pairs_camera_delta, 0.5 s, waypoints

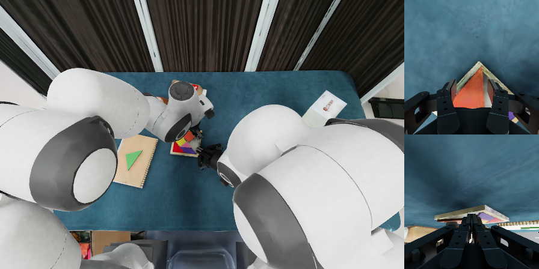R -7 65 889, -60 -28 75, -68 67 -29, 1. L -36 -14 920, 6 33 94, 59 75 -30, 46. Camera 867, -1 -41 -91

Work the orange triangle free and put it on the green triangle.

R: position x=+9 y=+20 z=+20 rotation rx=-2.3 ry=+2.1 rz=-0.9 grip=-1 | L: position x=+3 y=-1 z=+5 rotation rx=+1.0 ry=+0.0 rz=-0.6
